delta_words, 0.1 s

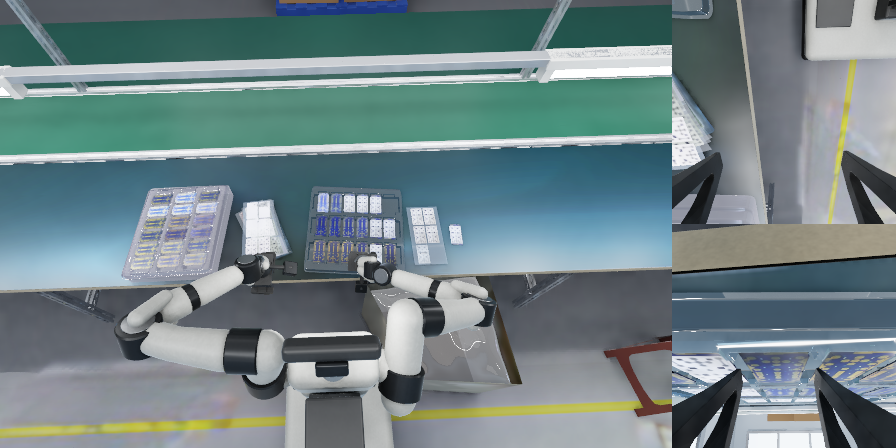R 83 1234 538, 2 81 58, -100 -1 5, 53. L -238 1111 407, 2 100 -1, 2 -1 -100, 89. Camera 1264, -1 87 48, 100 1 0

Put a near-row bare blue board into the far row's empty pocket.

R right 2 down 6 near 1 tipaway 0 open 1 L right 0 close 1
